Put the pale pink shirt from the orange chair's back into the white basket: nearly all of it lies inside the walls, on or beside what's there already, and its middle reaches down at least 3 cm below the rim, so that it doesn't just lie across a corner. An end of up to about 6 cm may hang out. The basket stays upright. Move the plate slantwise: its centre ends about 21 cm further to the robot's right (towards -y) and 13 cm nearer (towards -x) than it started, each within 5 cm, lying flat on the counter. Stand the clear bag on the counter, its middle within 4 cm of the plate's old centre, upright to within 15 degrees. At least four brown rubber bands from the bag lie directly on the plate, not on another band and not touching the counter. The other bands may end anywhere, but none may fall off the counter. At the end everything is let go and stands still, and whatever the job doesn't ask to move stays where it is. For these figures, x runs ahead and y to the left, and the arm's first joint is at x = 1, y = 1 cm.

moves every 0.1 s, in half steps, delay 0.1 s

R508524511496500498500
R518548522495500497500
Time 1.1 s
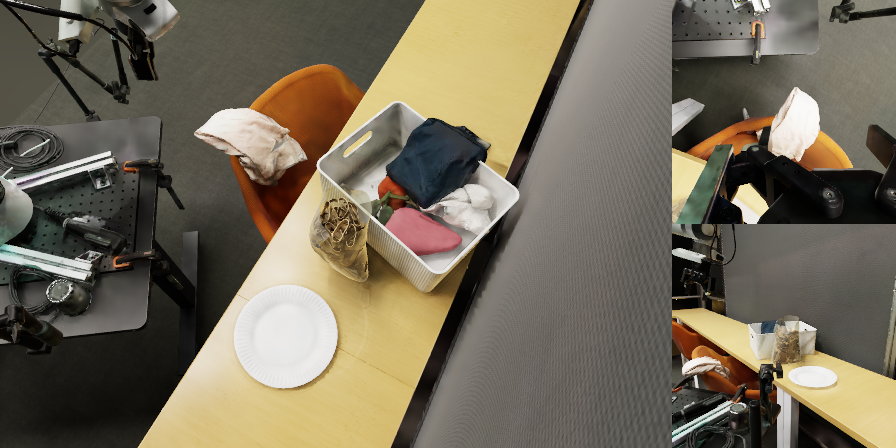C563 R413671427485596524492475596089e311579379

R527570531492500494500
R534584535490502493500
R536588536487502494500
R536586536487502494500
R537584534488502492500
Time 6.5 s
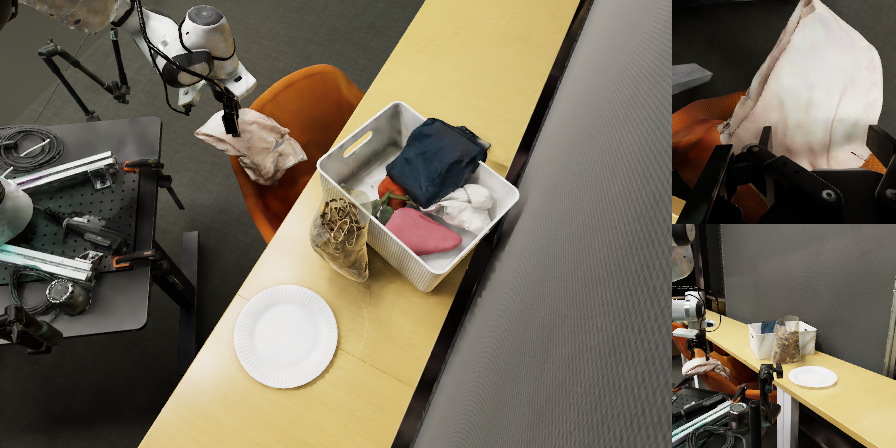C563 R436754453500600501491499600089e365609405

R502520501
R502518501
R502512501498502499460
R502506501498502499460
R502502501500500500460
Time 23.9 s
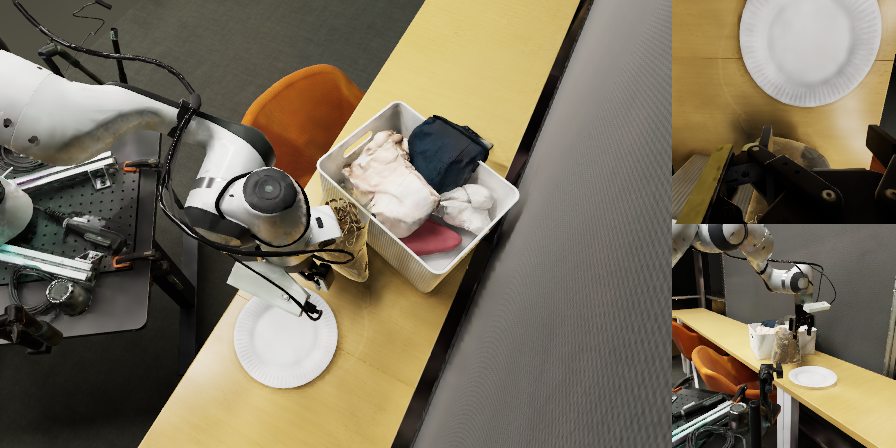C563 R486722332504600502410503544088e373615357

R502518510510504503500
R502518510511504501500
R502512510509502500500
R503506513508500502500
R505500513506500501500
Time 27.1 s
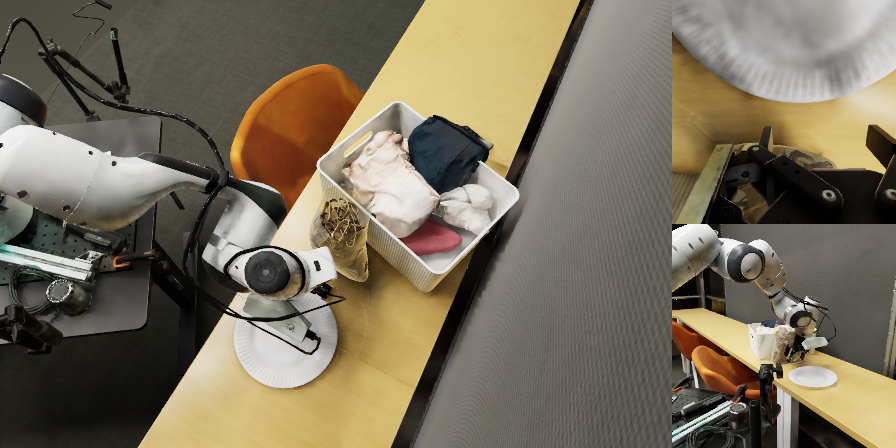C563 R488757343513594531411497546088e379635347

R524558501499502493500
R520546492498502495500
R515538483496500494500
R506524470496500494500
R499514457496500494500
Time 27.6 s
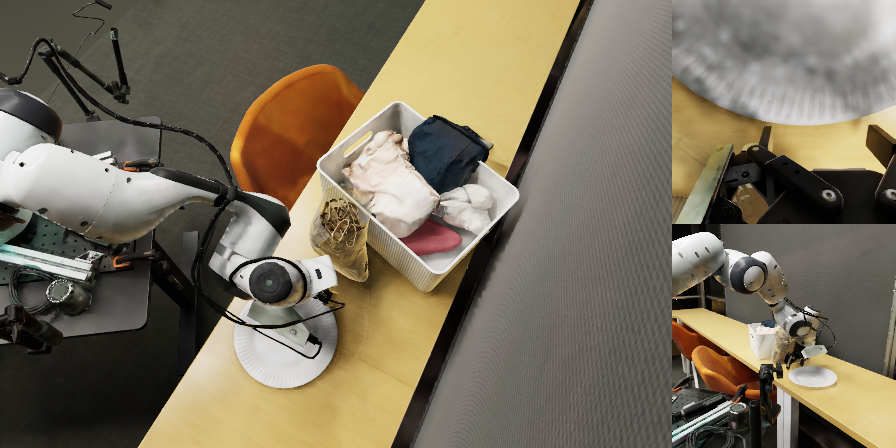C563 R489764343513594532411497546088e380641345

R487508436496502494500
R476506421496502494500
R466506412
R458506413
R455504415
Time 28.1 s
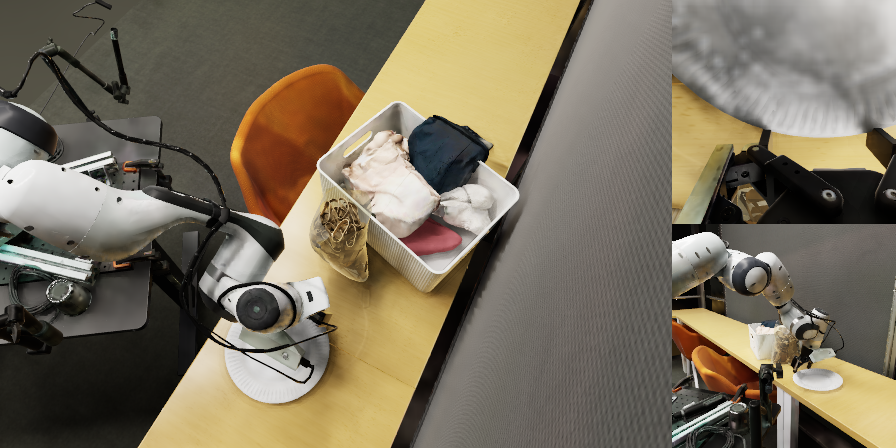C563 R484765329515594531411499546088e378642340

R452500421
R451496422
R449494423
R448492425
R443492425
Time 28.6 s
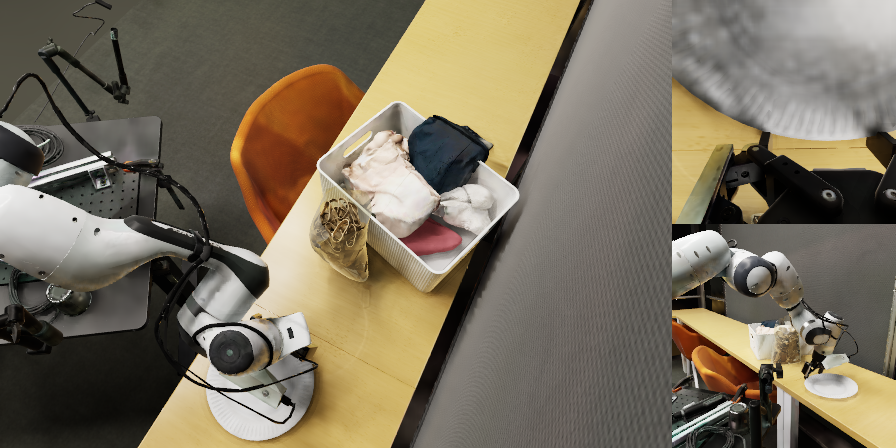C563 R477766312517594531412501547088e374642333

R441492424
R441492424
R444494428
R451494436
R459494447
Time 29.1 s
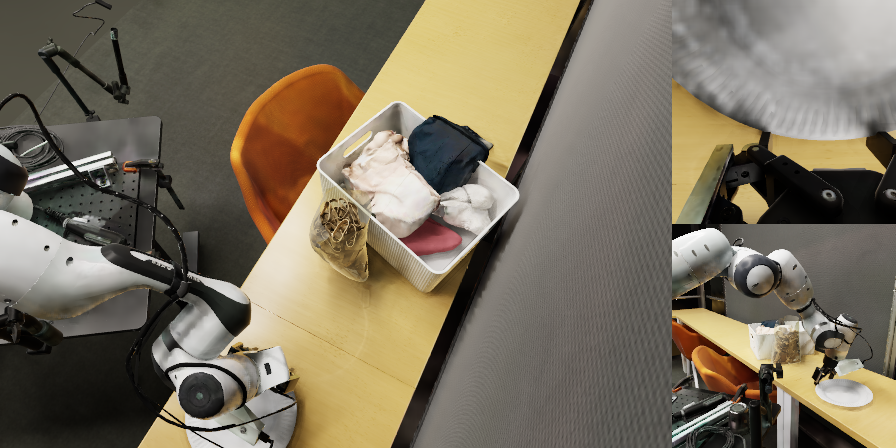C563 R468766297518593531412501547088e369641327

R472492466
R478492471
R481494475
R481494475
R481496475
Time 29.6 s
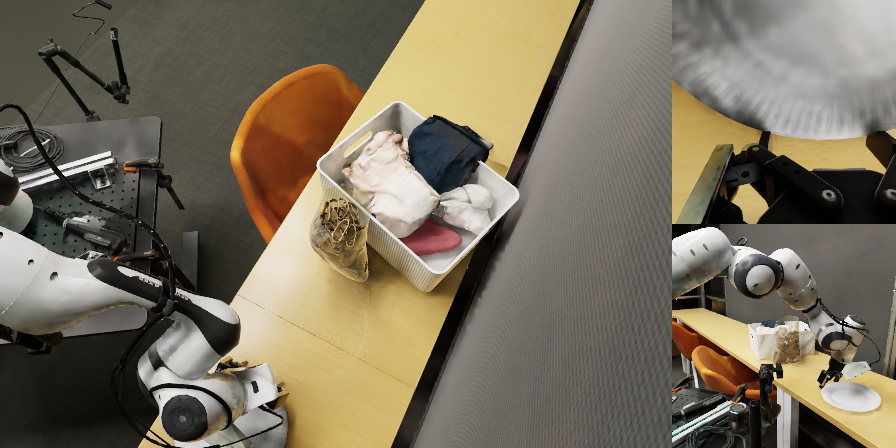C563 R465766291518593532412501547088e367641324

R481498475
R481498475497498505500
R483498476497498505500
R483500476
R487502480
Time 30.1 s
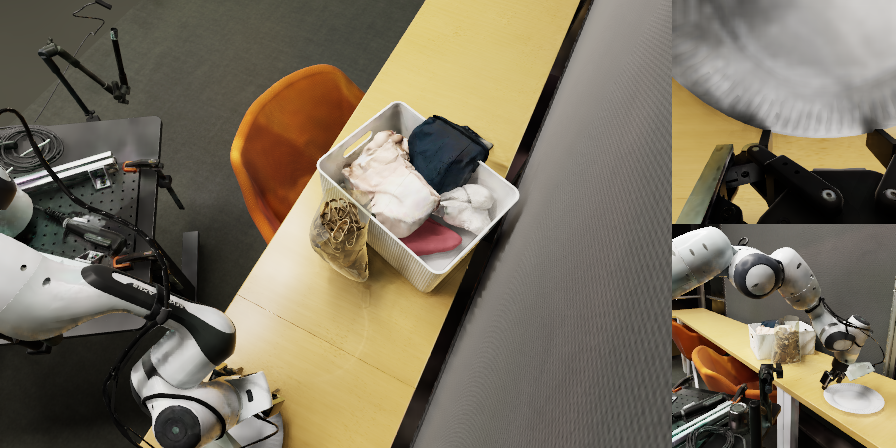C563 R463765288517593532412500547088e366641323

R489504486
R492504489
R493504492
R493504492
R493504492
R495504493
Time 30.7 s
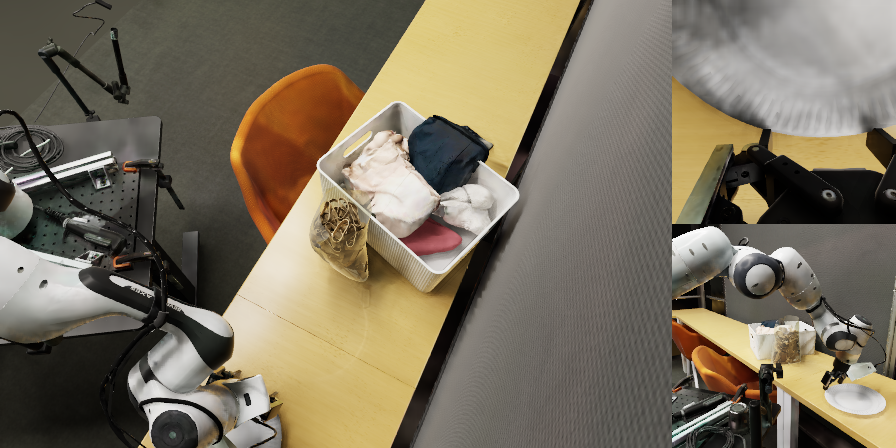C563 R462765287517593532412500547088e366641323

R496504494
hold
hold
hold
hold
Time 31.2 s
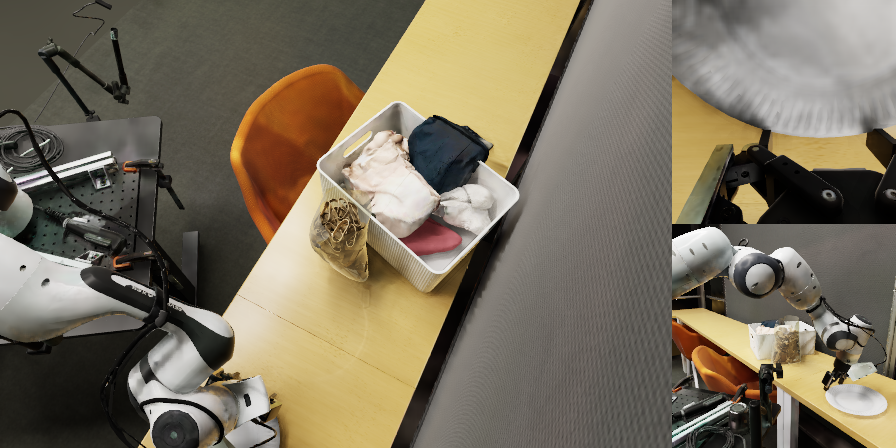C563 R462765286515594531411500546088e367641324

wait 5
R512462526
R521424553500498500500
R529394577497492501492
R529376595495486502492
R521372602491480505486
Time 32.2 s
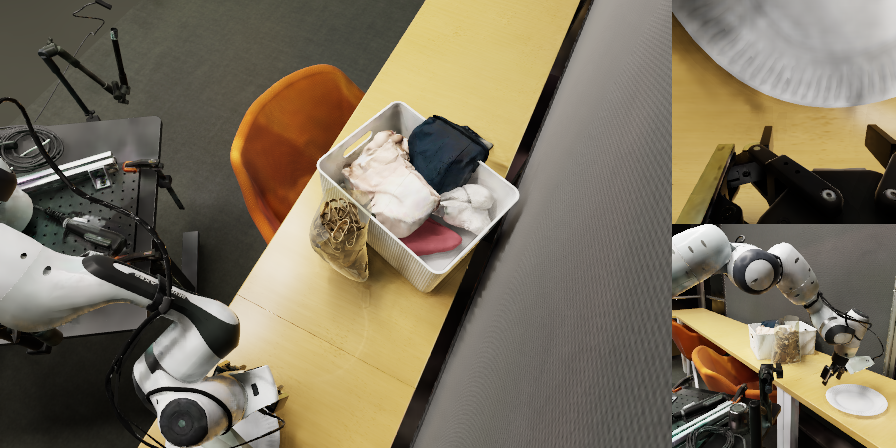C563 R468756292515594530410501543080e367636327

R514376603491480505493
R508382602491480505487
R505386598491480505493
R502390595491480505487
R504390596491478505493
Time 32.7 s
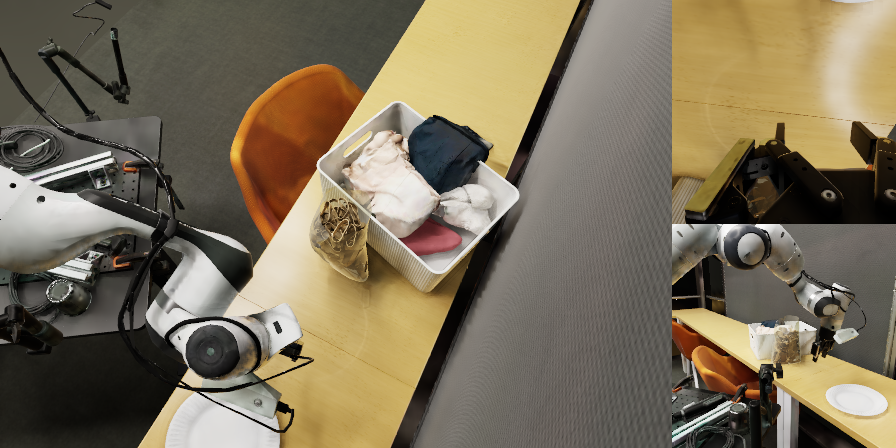C563 R475735310510596526404502529064e368623337

R507390595491478505487
R509390596491480505493
R509392594489480504487
R513394591490480502494
R515404588490480502486
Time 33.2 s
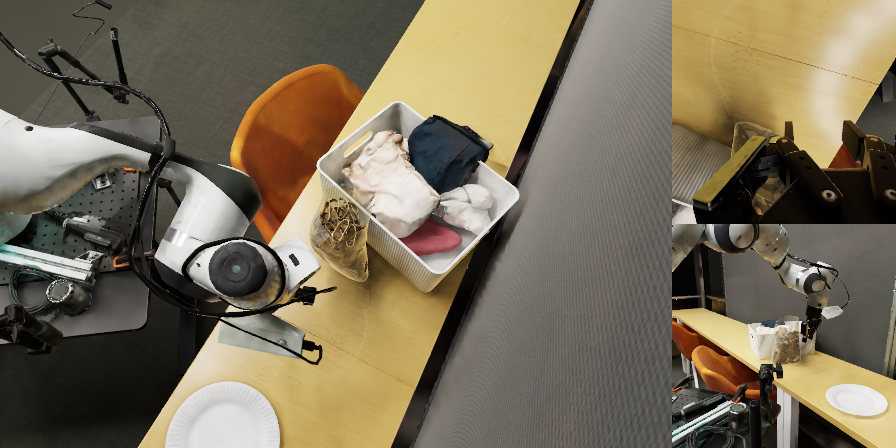C563 R480716326505598521401502515047e368615346

R517412584490480502491
R521422584492482503489
R525430588494484504500
R527446585495486502494
R525460575496490503500
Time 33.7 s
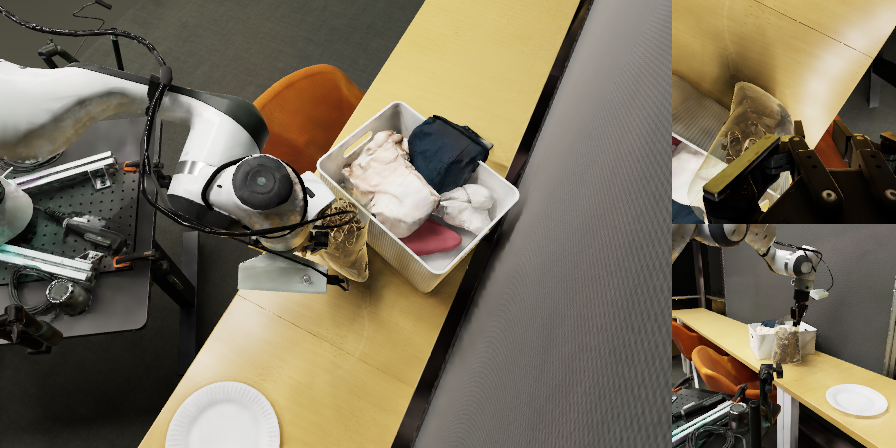C563 R485702342501599516400501503033e368611353

R523474562497492501500
R515486541
R515494532
R513498529500498500500
R514498529
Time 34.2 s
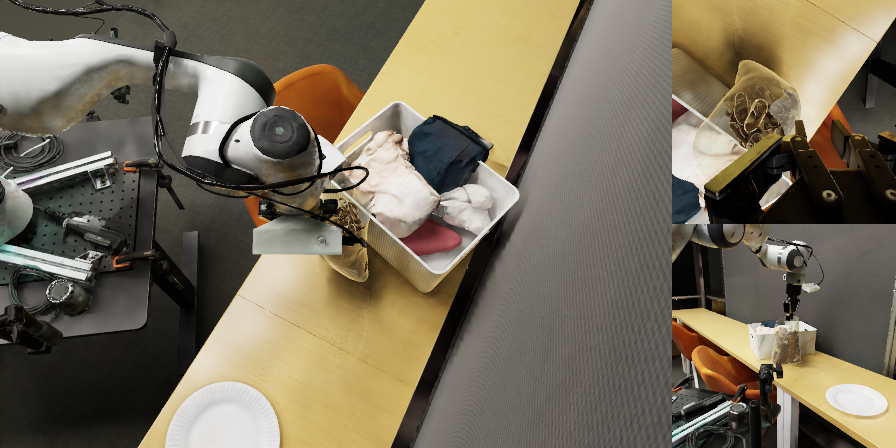C563 R488698351500599514400500499031e370611357

R514496529500498500500
R514496529
R514494527500498500500
R512496526
R512496526502496501500
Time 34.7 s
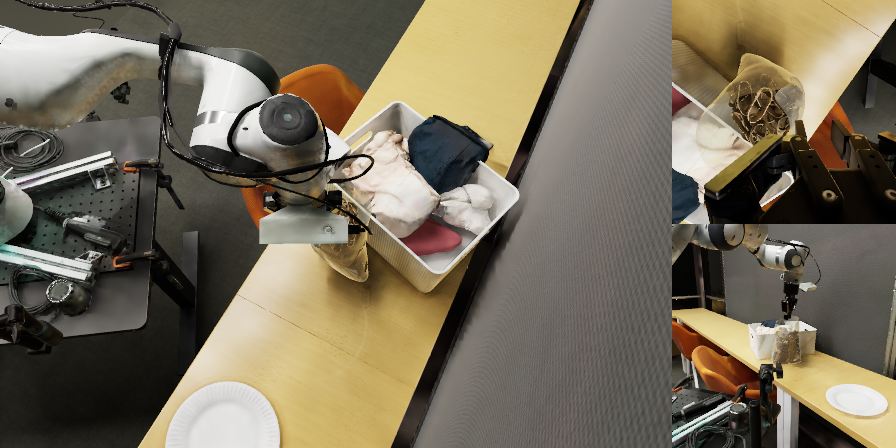C563 R490698354499599513400500497031e372613359

R510498521
R508498515
R506498510
R505498509
R505498509
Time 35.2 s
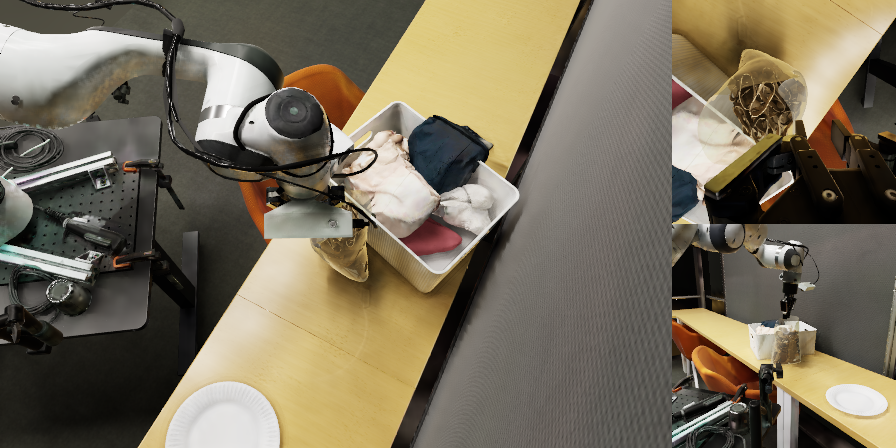C563 R490697356499599514400499496031e373614359

R504500511
R503500508
R502500505
hold
hold
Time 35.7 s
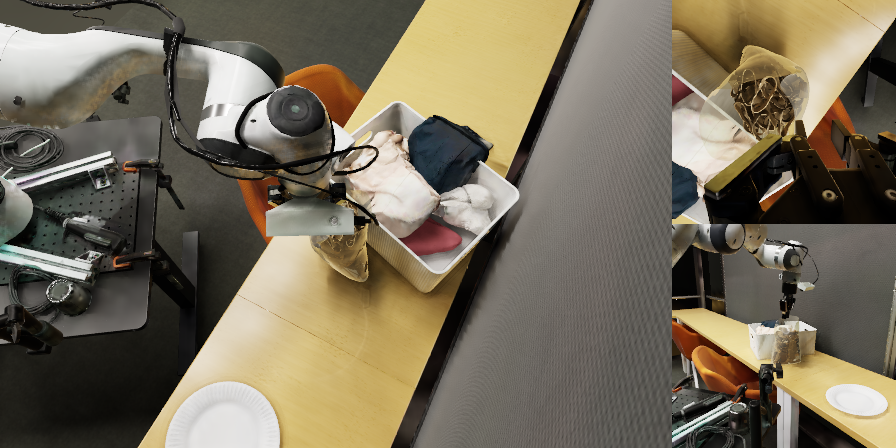C563 R491697357499599514400500495031e373614359

hold
hold
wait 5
R497530496487500500500
R496560494474498498500
R498558499477498497500
